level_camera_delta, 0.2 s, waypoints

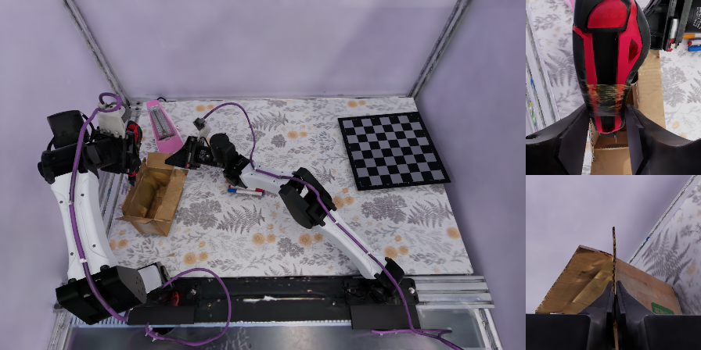R -302 825 545, -97 1 24, 13 86 50, 3. L -349 676 450, 18 70 69, 97 -1 -24, 33. Camera 958, -1 86 51, 100 1 0

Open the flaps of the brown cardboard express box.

R500500500499500499497 L496540504505492502490
